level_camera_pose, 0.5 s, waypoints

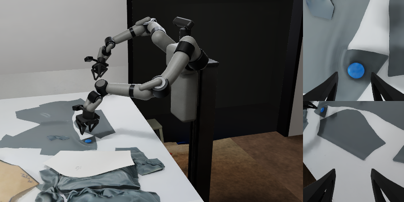R -334 616 2118, -11 65 -75, -66 52 54, 50. L -327 748 1607, -19 97 16, 71 2 71, 48. Base. Camera 806, 0 34 94, 100 0 0
R416654779489565425434552554050 L418687652481597516571502571048 B500500500

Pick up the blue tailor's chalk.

R416649771492559420434557549053 L421688652487598514574500567049
